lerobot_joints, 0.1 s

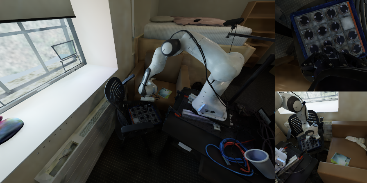R joints -10 70 11 -109 26 167 25, 454 53 -240, -15 29 -94, 85 53 3, 45. Camera 117 684 618, 44 -63 -65, -82 -57 0
{"j1.pos": -9.9, "j2.pos": 70.4, "j3.pos": 11.3, "j4.pos": -108.9, "j5.pos": 26.4, "j6.pos": 167.2, "j7.pos": 25.4, "grip.pos": 51}

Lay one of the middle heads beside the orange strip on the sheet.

{"j1.pos": -10.2, "j2.pos": 68.9, "j3.pos": 11.2, "j4.pos": -110.1, "j5.pos": 26.4, "j6.pos": 166.7, "j7.pos": 25.3, "grip.pos": 30}
